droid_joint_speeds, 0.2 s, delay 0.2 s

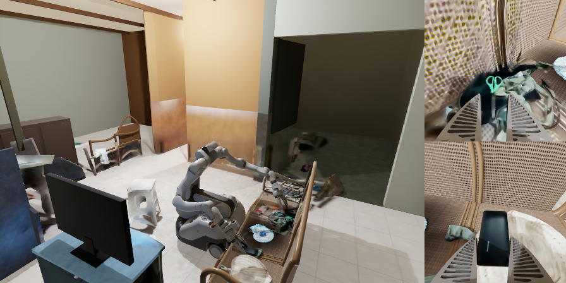R joints -76 -33 27 -126 28 -59 14, 502 -425 128, 74 4 -67, 12 -99 7, 65. L joints 27 50 24 -73 -25 25 -45, 655 297 89, 56 -49 -67, -66 -75 0, 53. Camera 887 -1717 1359, -43 85 -30, 89 45 0

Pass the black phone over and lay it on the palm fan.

[0.34, 0.19, 0.02, 0.36, -0.03, -0.13, -0.26, 0.80, 0.00, 0.00, 0.00, 0.01, 0.00, 0.00, 0.00, 0.56]
